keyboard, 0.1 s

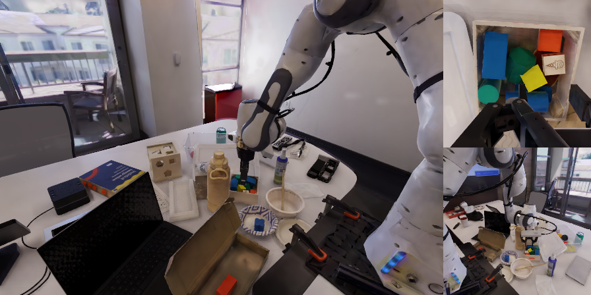R 105 558 747, 0 100 1, -12 1 -99, 51. Camera 662, 1 48 88, 100 -2 0

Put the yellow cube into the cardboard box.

> f2 x1
